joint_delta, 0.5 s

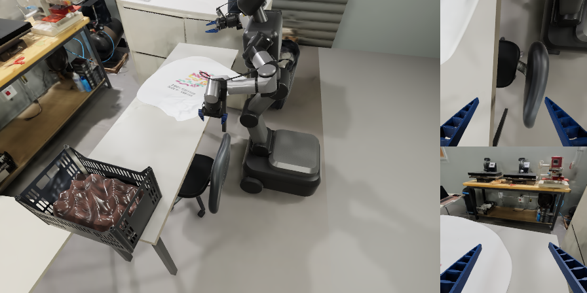R joints -9 -15 -43 -136 123 -76 64, 439 -325 223, 94 23 -25, 25 -97 3, 101. L joints 52 75 44 -113 -79 -74 3, 174 471 52, 11 -23 -97, -99 -11 -9, 101. Camera -143 1451 1016, 18 -63 -76, -97 -26 -1

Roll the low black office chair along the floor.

L533504408501441574553500
